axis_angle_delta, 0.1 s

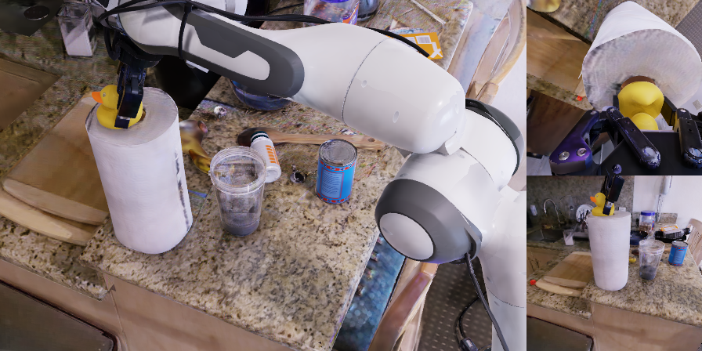R 632 361 292, 11 32 -94, -95 32 0, 58. Camera -179 526 983, 61 -32 -73, -46 -89 0

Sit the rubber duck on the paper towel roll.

position: -0.6 -1.5 0.7; rotation: 0.10 -0.34 -0.93 0.6; gripper: 1.8
